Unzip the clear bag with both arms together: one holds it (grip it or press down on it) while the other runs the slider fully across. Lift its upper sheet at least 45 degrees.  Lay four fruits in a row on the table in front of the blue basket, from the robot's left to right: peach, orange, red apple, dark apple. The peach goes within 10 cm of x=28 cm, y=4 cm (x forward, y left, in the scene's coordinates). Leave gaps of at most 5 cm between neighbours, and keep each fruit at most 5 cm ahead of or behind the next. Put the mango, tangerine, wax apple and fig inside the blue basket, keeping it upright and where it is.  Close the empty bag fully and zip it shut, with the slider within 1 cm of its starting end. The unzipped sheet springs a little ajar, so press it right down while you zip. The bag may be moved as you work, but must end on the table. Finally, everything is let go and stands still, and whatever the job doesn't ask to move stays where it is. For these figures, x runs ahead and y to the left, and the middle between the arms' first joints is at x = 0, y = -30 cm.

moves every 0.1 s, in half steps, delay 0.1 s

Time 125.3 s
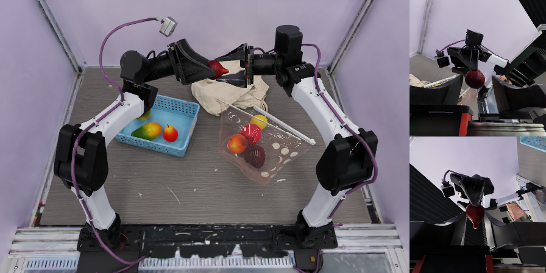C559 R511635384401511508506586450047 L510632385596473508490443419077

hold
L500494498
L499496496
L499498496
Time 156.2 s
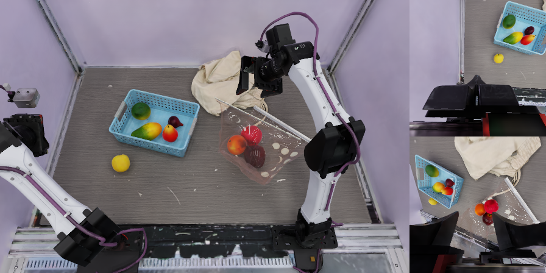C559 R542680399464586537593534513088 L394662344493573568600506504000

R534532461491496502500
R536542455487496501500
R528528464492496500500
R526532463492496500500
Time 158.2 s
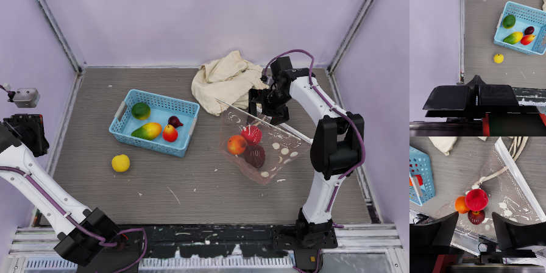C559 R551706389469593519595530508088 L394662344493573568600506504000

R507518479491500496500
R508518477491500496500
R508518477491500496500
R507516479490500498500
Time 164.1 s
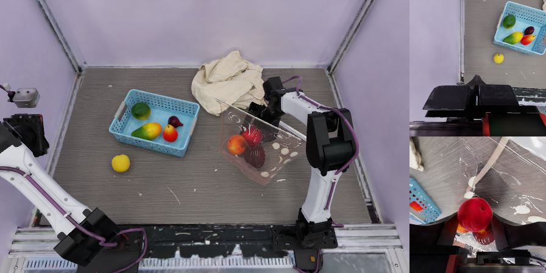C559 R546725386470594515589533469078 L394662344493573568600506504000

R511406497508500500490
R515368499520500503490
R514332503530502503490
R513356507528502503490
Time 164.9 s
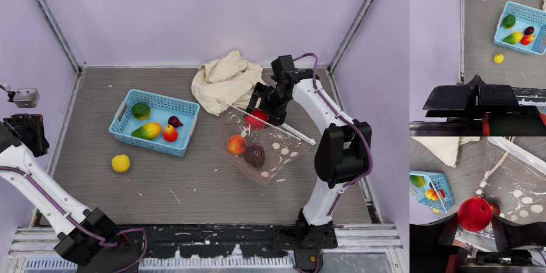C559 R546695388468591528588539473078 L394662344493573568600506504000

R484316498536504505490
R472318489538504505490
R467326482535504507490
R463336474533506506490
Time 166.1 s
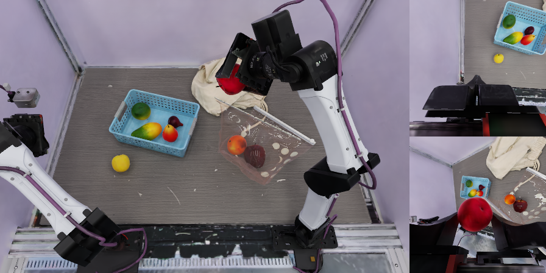C559 R516634371463566565585553494078 L394662344493573568600506504000

R470494488511526497490
R468500488513524499490
R466506487512524501490
R454516478510522500490
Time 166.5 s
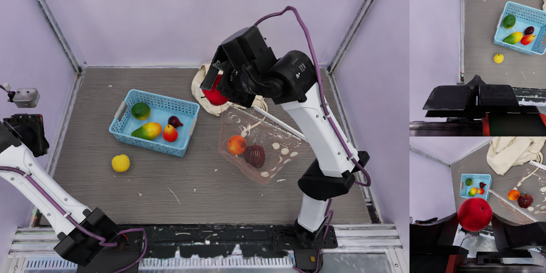C559 R508637365471567568587548489078 L394662344493573568600506504000

R459504482511518505490
R462506488511520505490
R460522494507522504490
R449540489506520501490
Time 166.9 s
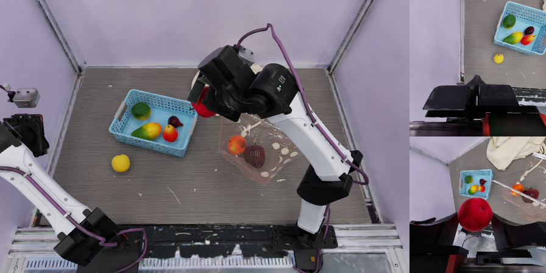C559 R501640359474567570587548487078 L394662344493573568600506504000

R454538493504516499490
R455542497504518501490
R457542500503518503490
R453550490502518500490
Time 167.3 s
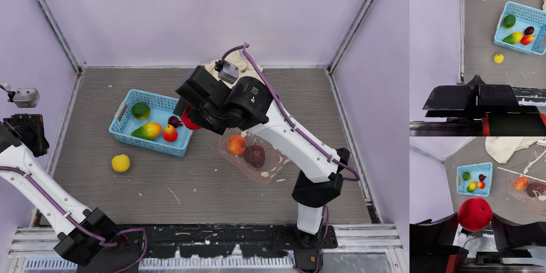C559 R493648354478570568587545482078 L394662344493573568600506504000

R458540494502516500490
R457546498502516500490
R461552499500516500490
R463556493498516500490
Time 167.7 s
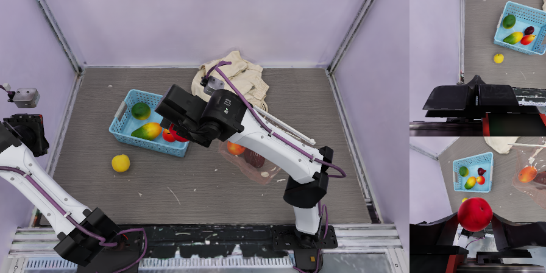C559 R486657350482573566587543477078 L394662344493573568600506504000

R470546495500514500490
R469558499499514498490
R471568499497514497490
R466576498494514499490
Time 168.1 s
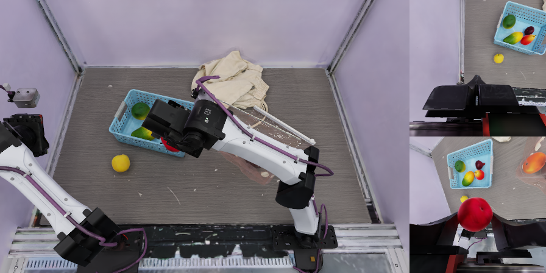C559 R481666347486576563587540472078 L394662344493573568600506504000

R469562501496512499490
R467566500494510500490
R467570500491510502490
R466580498487510503490
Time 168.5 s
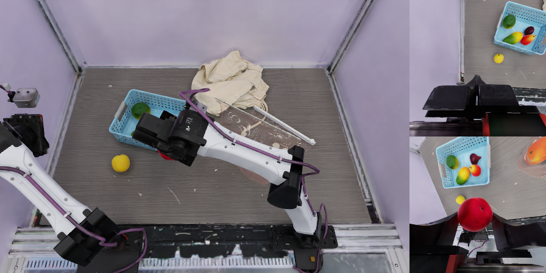C559 R476676346491579561587536466078 L394662344493573568600506504000

R470568497489506503490
R472574497487506503490
R475578500484506504490
R473588502483508504490
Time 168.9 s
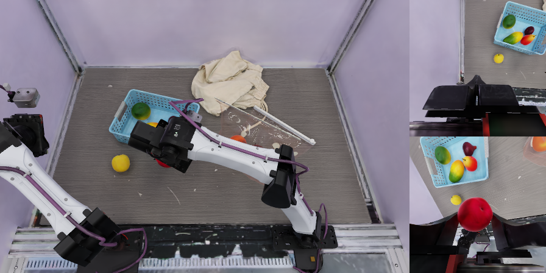C559 R473687345493583555586533462078 L394662344493573568600506504000

R478576505486506505490
R485580511484506504490
R495580519482508506490
R498588526480510507490
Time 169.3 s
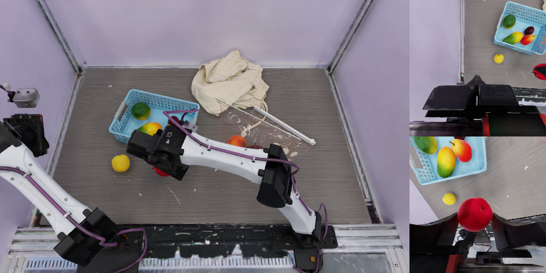C559 R471698344494587549586529459078 L394662344493573568600506504000

R499572529484508508490
R500576525483506510490
R501568521483504512490
R501564519483504512490
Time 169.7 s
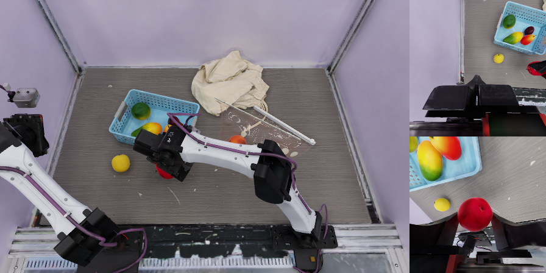C559 R472711346495592539584525452078 L394662344493573568600506504000

R503552521485504513490
R499540520487502511490
R501532515489500510490
R499530512494498507490
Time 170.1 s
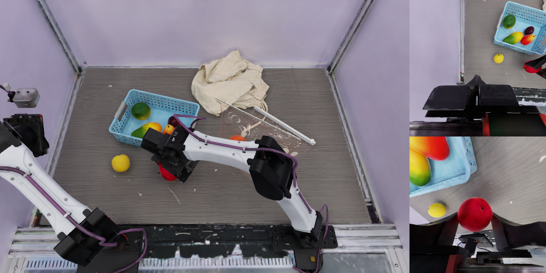C559 R473717348493594533582525448078 L394662344493573568600506504000

R502530509
R504530509
R504530509
R506526510
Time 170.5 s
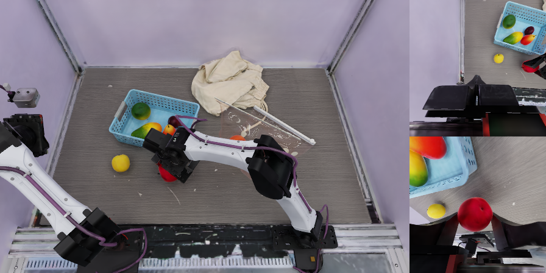C559 R472720348490594532581526448078 L394662344493573568600506504000

R506528510
R508528510
R508524510
R510522509
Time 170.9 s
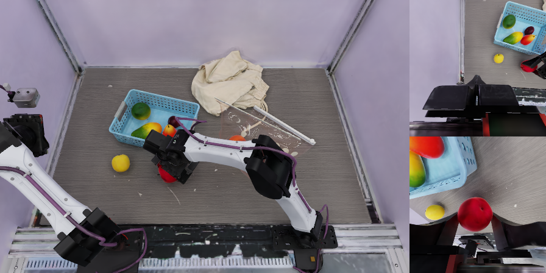C559 R472722348490594532581526448078 L394662344493573568600506504000

R508516508500500498514
R510514509500500498511
R510512509499500498510
R510512509
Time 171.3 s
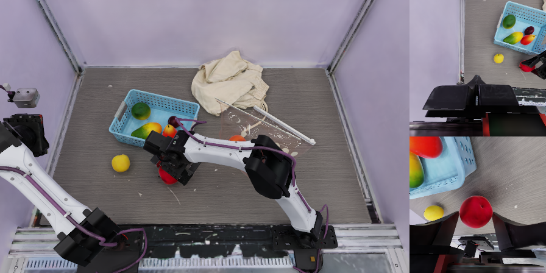C559 R471723348490594532581526448088 L394662344493573568600506504000

R510512509
R509510506
R503506503
hold
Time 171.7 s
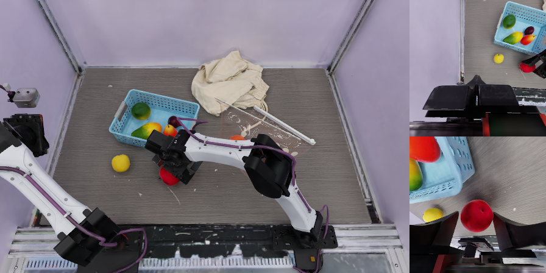C559 R473724350491595531581525447088 L394662344493573568600506504000

hold
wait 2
R503460486
R507424473
R511378464510496500500
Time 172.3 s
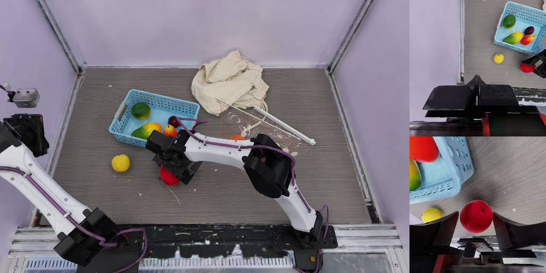C559 R474724349493595530582523447088 L394662344493573568600506504000

R510336461520494503500
R504348468521496505500
R512330478530496505500
R525330490533496502500
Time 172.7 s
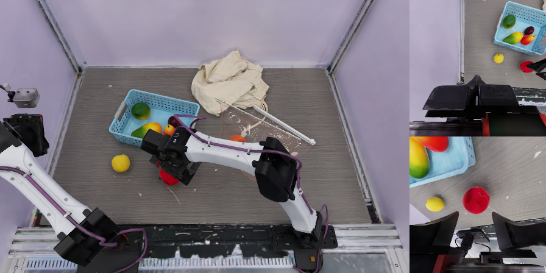C559 R473708343490593534584526453088 L394662344493573568600506504000

R539322501535496498500
R536354503531496499500
R544346505533494500500
R559344513531492499500
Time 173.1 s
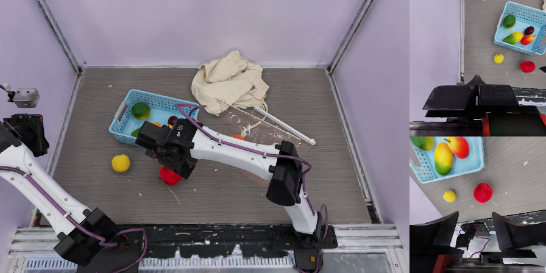C559 R475691344489589544585531458088 L394662344493573568600506504000

R565326520535488500500
R556356516528490503500
R571352522528490503500
R580354528528488503500
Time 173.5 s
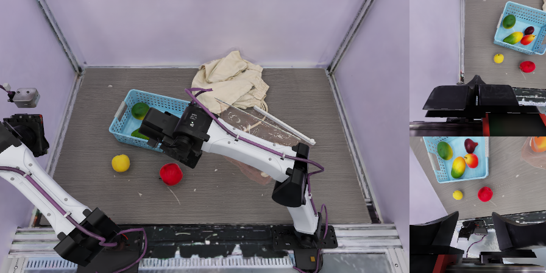C559 R479674345485584552587536467088 L394662344493573568600506504000

R594344544529486507500
R581372539525490506500
R589368539525488508500
R592370537522484510500
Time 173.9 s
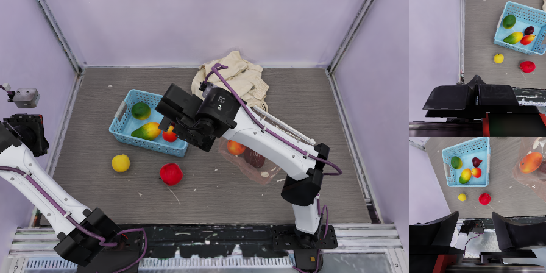C559 R489659352480579558588541475088 L394662344493573568600506504000

R604368546522480512500
R585394531516484510500
R579404522514484512500
R567418511511480513500
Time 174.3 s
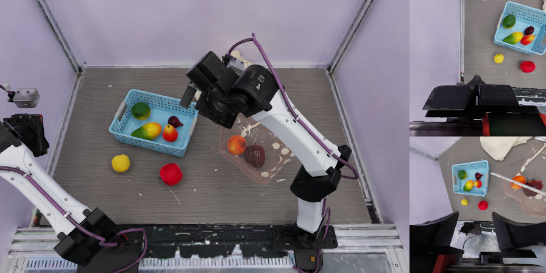C559 R501646361475574563587545482088 L394662344493573568600506504000

R570426515507478512500
R563432513509484513500
R563432512509482515500
R564438508508478516500
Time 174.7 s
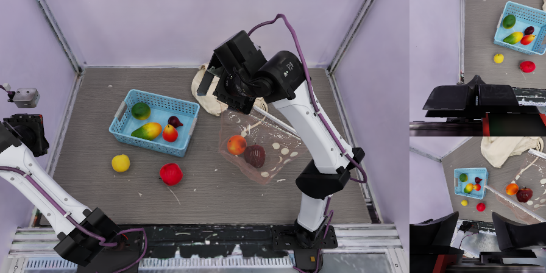C559 R510642366471574561588546486088 L394662344493573568600506504000

R574436516506476518500
R563440513508480516500
R556454508506476516500
R550474504502472515500
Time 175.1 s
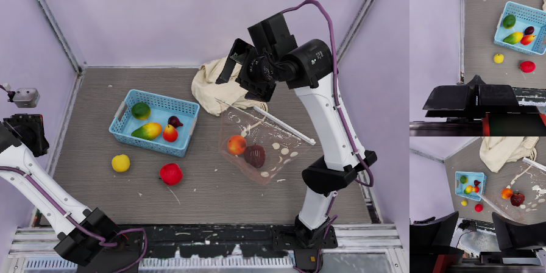C559 R521638372465573559586550489088 L394662344493573568600506504000

R563486512499470514500
R553478509503478513500
R541488502503476513500
R532508496497472512500
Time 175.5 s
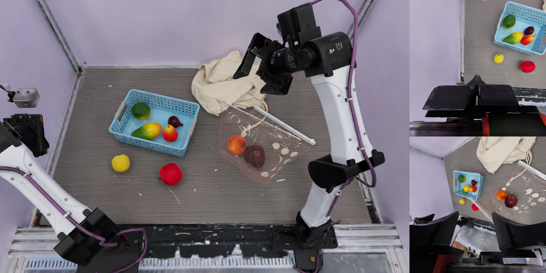C559 R533640378459574553585553493088 L394662344493573568600506504000

R543528502491472510500
R538510503498478510500
R529516499498478510500
R520534495492476508500
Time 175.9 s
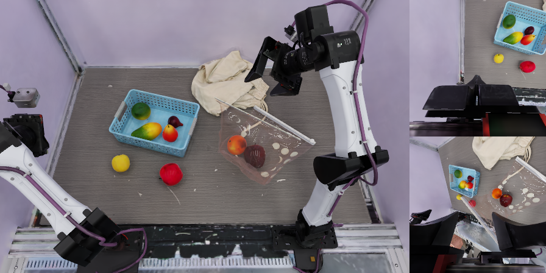C559 R542646380454577545584554495088 L394662344493573568600506504000

R525558498486474507500
R524540502492482506500
R520544501491482504500
R515554498489480503500
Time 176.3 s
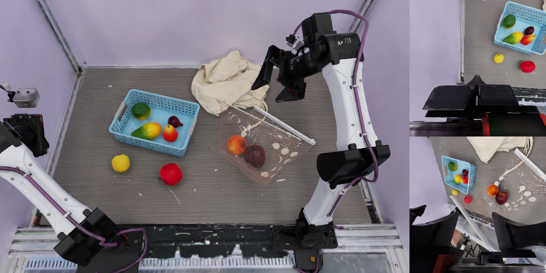C559 R547655380451580534584553496088 L394662344493573568600506504000

R519568497484480504500
R517556498486484505500
R513556497487484503500
R510558492487482503500
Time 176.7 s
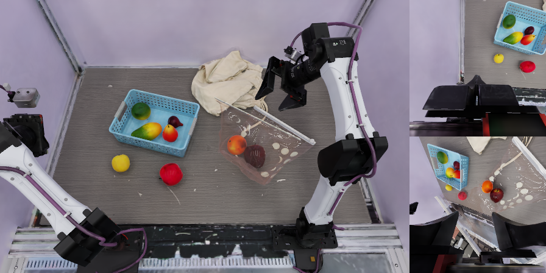C559 R551666380450584522585552496088 L394662344493573568600506504000

R512570486483482502500
R511556490487486503500
R511560490487486503500
R507560487487486503500
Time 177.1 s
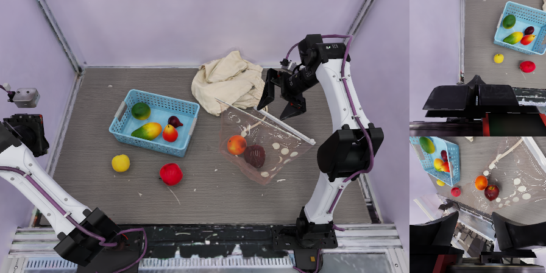C559 R554677379451587510587550496088 L394662344493573568600506504000

R509572482484484500500
R505558487485488501500
R504562484485486501500
R504566483484486498500
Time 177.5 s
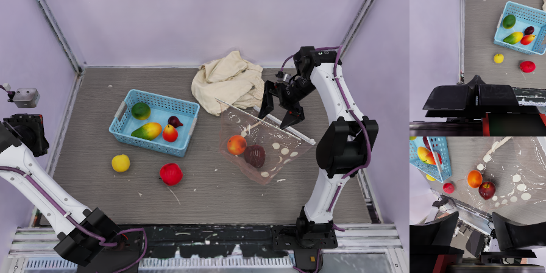C559 R555688376452587498587548497088 L394662344493573568600506504000

R506574477482486498500
R505564481484488496500
R500556482484488496500
R494542484489488495500
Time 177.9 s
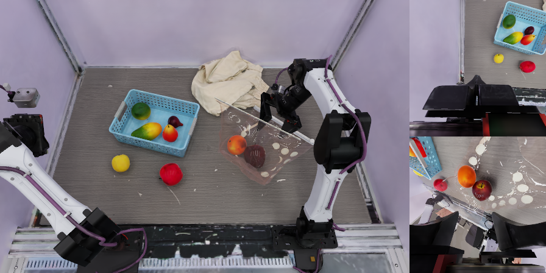C559 R556699373453587487588547497088 L394662344493573568600506504000

R492538484488490497500
R490536481488490497500
R488530481488490497500
R488524483490492498500
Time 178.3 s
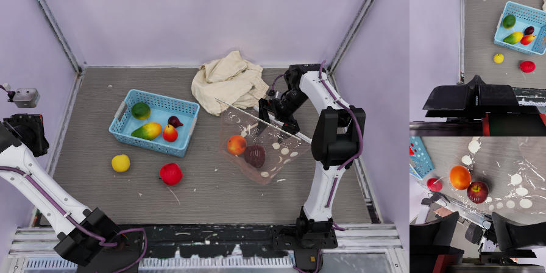C559 R556705373455587481589545497088 L394662344493573568600506504000

R488518483492492498500
R488516483492494498500
R490516483492492498500
R490518483490492498500
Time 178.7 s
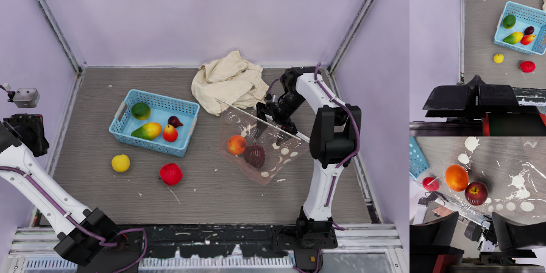C559 R556707372456587479589545498088 L394662344493573568600506504000

R489514485492494498500
R491508485494496499500
R491500487
R493496488
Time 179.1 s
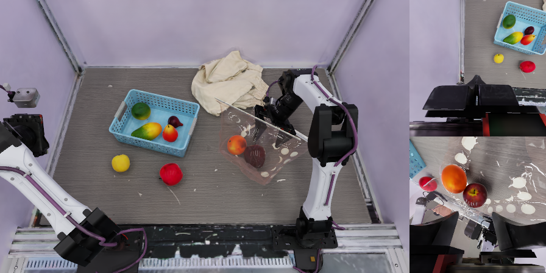C559 R555710371457587476590544498088 L394662344493573568600506504000

R493496488
R493496488
R493494488
R496494493
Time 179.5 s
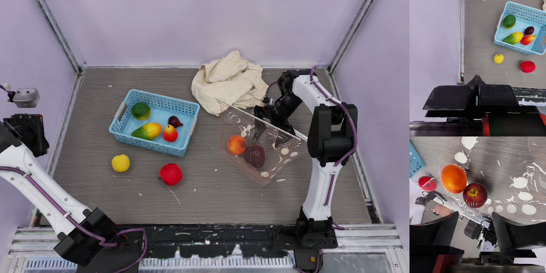C559 R555710371457587475590544499088 L394662344493573568600506504000

R500494494
R501494494
R501494496
R501494496
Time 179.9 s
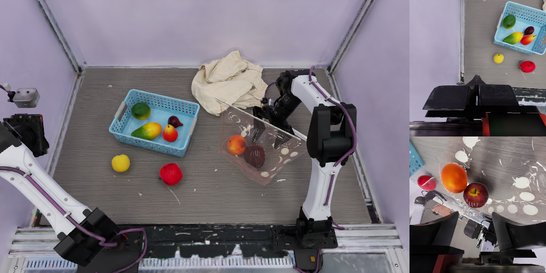C559 R554710370457587474590544499088 L394662344493573568600506504000

R500494498
R500496500
R500496500
R500496502
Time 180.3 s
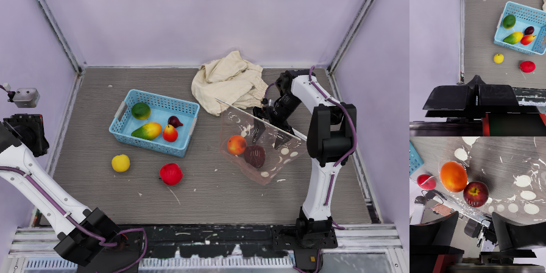C559 R554710370457586474590544499088 L394662344493573568600506504000

R500496502
R501496502
R500496502
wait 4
R490520506506500501500
R481542512510500500500
R481544512510500500500
R476546506508500502500
R476544504506500501500
R479540501
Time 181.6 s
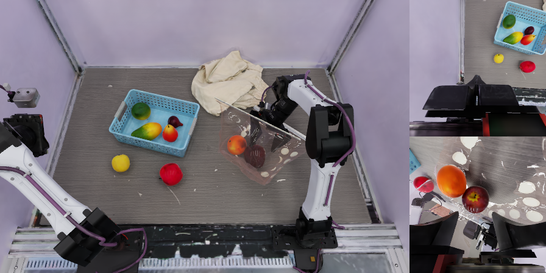C559 R552716369458587475590544500088 L394662344493573568600506504000

R480536499
R481532501
R484530500501502502500
R485522502
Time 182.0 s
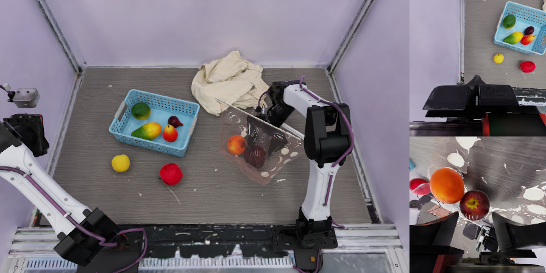C559 R550720367458587474590543500088 L394662344493573568600506504000

R487518503
R486522499
R486522497
R484520496500502502500
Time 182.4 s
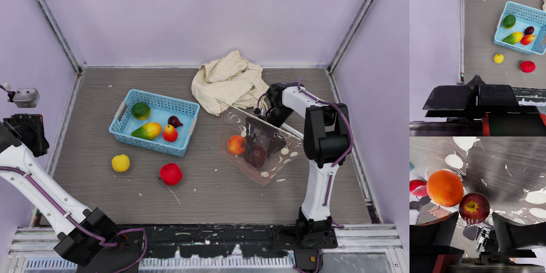C559 R549722366458587474590543500088 L394662344493573568600506504000

R486516499
R487514501
R489512501
R491510502
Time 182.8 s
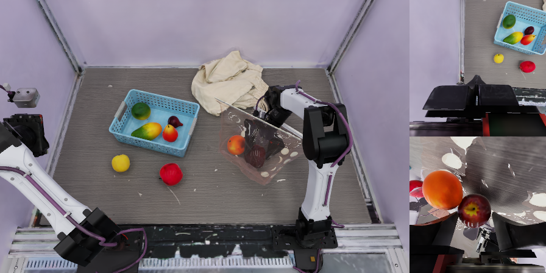C559 R548723366459587474590543500088 L394662344493573568600506504000

R491508502
R493508502
R493506502
R493504502
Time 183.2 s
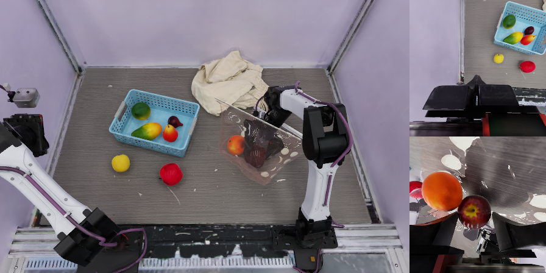C559 R548723366459587474590543500088 L394662344493573568600506504000

R496502501
R496502499
hold
hold
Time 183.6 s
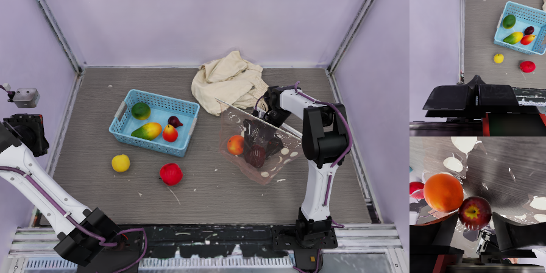C559 R548724367458587475590544500088 L394662344493573568600506504000

hold
hold
hold
R500502498496500499470
